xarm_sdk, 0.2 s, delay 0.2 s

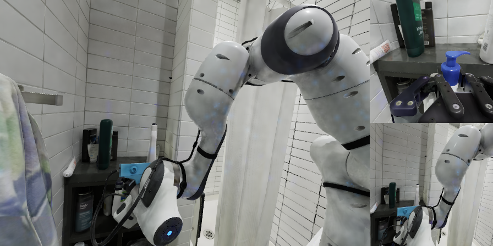R 555 396 297, 100 5 -7, 4 -100 -9, 31. Camera -23 520 583, 84 -54 -7, -53 -84 10
arm.set_servo_cartesian([555.3, 395.7, 296.7, -130.3, -83.5, -47.0])
arm.set_gripper_position(294)

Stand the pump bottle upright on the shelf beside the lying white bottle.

arm.set_servo_cartesian([555.2, 379.3, 233.1, -142.7, -83.2, -26.1])
arm.set_gripper_position(1)
